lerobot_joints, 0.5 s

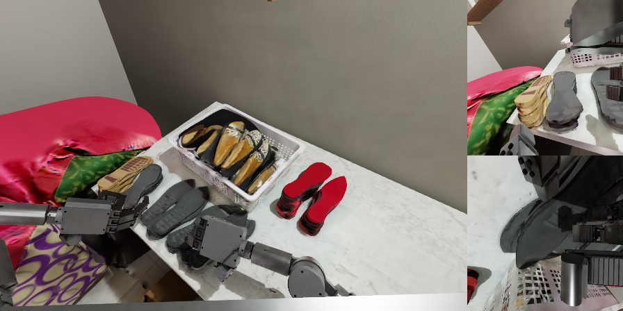R joints -109 111 -142 92 26 -24 91, 340 45 55, 36 -9 -93, -72 -66 -22, 43, tips -58 -66 136, -81 -136 145, -39 -119 126, -6 -90 64. L joints -93 -74 -129 89 -73 -118 -11, 450 389 118, 81 33 -48, 33 -94 -9, 129, tips -61 47 147, -95 192 126, -73 218 119, -11 105 32. Torso joints 15. Base. Camera 58 -2 733, 69 -1 -72, -2 -100 -1
{"right_j1.pos": -109.0, "right_j2.pos": 110.6, "right_j3.pos": -141.8, "right_j4.pos": 92.3, "right_j5.pos": 25.6, "right_j6.pos": -23.5, "right_j7.pos": 90.8, "right_grip.pos": 35, "right_thumb_x.pos": -58.0, "right_thumb_y.pos": -66.3, "right_thumb_z.pos": 136.3, "right_index_x.pos": -80.6, "right_index_y.pos": -135.9, "right_index_z.pos": 144.6, "right_middle_x.pos": -39.0, "right_middle_y.pos": -119.2, "right_middle_z.pos": 125.6, "right_ring_x.pos": -5.7, "right_ring_y.pos": -90.1, "right_ring_z.pos": 63.9, "left_j1.pos": -92.7, "left_j2.pos": -73.8, "left_j3.pos": -129.4, "left_j4.pos": 88.6, "left_j5.pos": -72.7, "left_j6.pos": -118.2, "left_j7.pos": -11.1, "left_grip.pos": 100, "left_thumb_x.pos": -61.4, "left_thumb_y.pos": 47.1, "left_thumb_z.pos": 146.6, "left_index_x.pos": -94.7, "left_index_y.pos": 191.7, "left_index_z.pos": 126.1, "left_middle_x.pos": -73.2, "left_middle_y.pos": 218.2, "left_middle_z.pos": 119.5, "left_ring_x.pos": -11.1, "left_ring_y.pos": 104.8, "left_ring_z.pos": 32.3, "t1.pos": 15.0, "forward.pos": 0.0, "left.pos": 0.0, "turn_left.pos": 0.0}

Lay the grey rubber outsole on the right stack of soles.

{"right_j1.pos": -119.0, "right_j2.pos": 118.1, "right_j3.pos": -146.0, "right_j4.pos": 101.4, "right_j5.pos": 11.0, "right_j6.pos": -33.2, "right_j7.pos": 94.4, "right_grip.pos": 33, "right_thumb_x.pos": -58.0, "right_thumb_y.pos": -66.3, "right_thumb_z.pos": 136.3, "right_index_x.pos": -80.6, "right_index_y.pos": -135.9, "right_index_z.pos": 144.6, "right_middle_x.pos": -39.0, "right_middle_y.pos": -119.2, "right_middle_z.pos": 125.6, "right_ring_x.pos": -5.7, "right_ring_y.pos": -90.1, "right_ring_z.pos": 63.9, "left_j1.pos": -92.7, "left_j2.pos": -73.8, "left_j3.pos": -129.5, "left_j4.pos": 88.6, "left_j5.pos": -72.7, "left_j6.pos": -118.2, "left_j7.pos": -11.1, "left_grip.pos": 100, "left_thumb_x.pos": -61.6, "left_thumb_y.pos": 47.1, "left_thumb_z.pos": 146.6, "left_index_x.pos": -94.7, "left_index_y.pos": 191.8, "left_index_z.pos": 126.1, "left_middle_x.pos": -73.6, "left_middle_y.pos": 218.7, "left_middle_z.pos": 119.1, "left_ring_x.pos": -11.1, "left_ring_y.pos": 104.8, "left_ring_z.pos": 32.4, "t1.pos": 14.9, "forward.pos": -0.2, "left.pos": 0.1, "turn_left.pos": 0.0}
